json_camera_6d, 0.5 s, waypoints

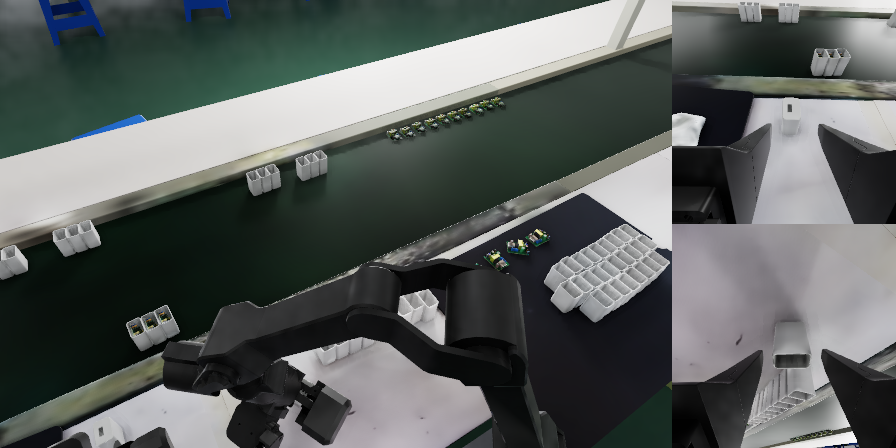R -55 248 642, 22 44 87, -83 -38 40, 55. L -304 302 553, -39 -8 92, 87 -36 34, 42. Camera 689, 0 -70 -72
{"right": {"position": [-0.055, 0.248, 0.642], "rotation": [-0.506, 0.814, -0.286, -0.834, -0.377, 0.404], "gripper": 0.055}, "left": {"position": [-0.304, 0.302, 0.553], "rotation": [-0.307, -0.928, -0.211, 0.867, -0.364, 0.340], "gripper": 0.042}}

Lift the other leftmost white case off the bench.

{"right": {"position": [-0.053, 0.254, 0.653], "rotation": [-0.503, 0.815, -0.288, -0.836, -0.374, 0.403], "gripper": 0.027}, "left": {"position": [-0.305, 0.301, 0.553], "rotation": [-0.315, -0.926, -0.208, 0.864, -0.371, 0.341], "gripper": 0.043}}
